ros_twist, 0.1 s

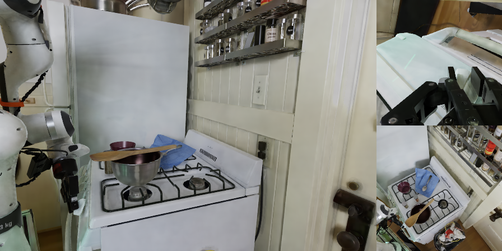R 194 82 -53, 1 -64 -77, -10 77 -64, 26. Camera 62 -640 340, 64 75 -16, 76 -65 4

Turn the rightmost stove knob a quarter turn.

twist: {linear: {x: 0.000, y: 0.000, z: 0.000}, angular: {x: -0.33, y: 0.06, z: 0.19}}
gripper: {position: 0.024}
